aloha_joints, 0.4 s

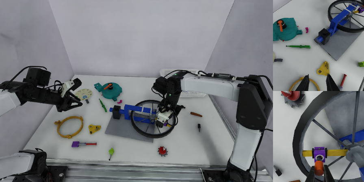R joints 44 108 87 -69 0 -101, 250 -153 111, -1 0 -100, 57 82 0, 14. L joints -5 58 50 -45 34 37, 250 282 212, 44 -59 -67, -81 -59 -1, 22. Camera -174 11 666, 75 0 -66, 2 -100 2
[-0.096, 1.012, 0.874, -0.785, 0.591, 0.646, 0.23, 0.772, 1.885, 1.523, -1.212, -0.008, -1.760, 0.15]

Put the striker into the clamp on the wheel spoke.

[-0.096, 1.012, 0.874, -0.785, 0.591, 0.646, 0.23, 0.776, 1.894, 1.503, -1.180, -0.003, -1.763, 0.00]
